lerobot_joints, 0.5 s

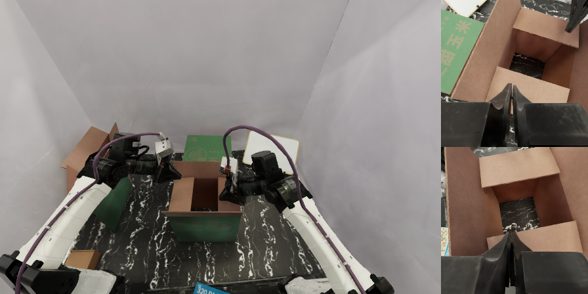R joints 26 75 83 -48 -48 -29, 238 -60 315, 14 88 -45, 98 -17 -3, 0. L joints -16 83 93 -49 49 27, 304 94 338, 27 -87 -42, -94 -33 6, 0. Camera -78 -56 867, 71 0 -71, 2 -100 1
{"right_j1.pos": 26.5, "right_j2.pos": 75.4, "right_j3.pos": 82.8, "right_j4.pos": -47.8, "right_j5.pos": -47.5, "right_j6.pos": -29.2, "right_grip.pos": 0, "left_j1.pos": -16.0, "left_j2.pos": 83.1, "left_j3.pos": 92.9, "left_j4.pos": -49.3, "left_j5.pos": 49.5, "left_j6.pos": 27.4, "left_grip.pos": 0}

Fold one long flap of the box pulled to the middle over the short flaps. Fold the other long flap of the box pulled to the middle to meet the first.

{"right_j1.pos": 50.2, "right_j2.pos": 64.2, "right_j3.pos": 77.4, "right_j4.pos": -32.7, "right_j5.pos": -15.1, "right_j6.pos": -4.4, "right_grip.pos": 0, "left_j1.pos": -10.1, "left_j2.pos": 98.7, "left_j3.pos": 111.4, "left_j4.pos": -52.8, "left_j5.pos": 60.7, "left_j6.pos": 30.6, "left_grip.pos": 0}
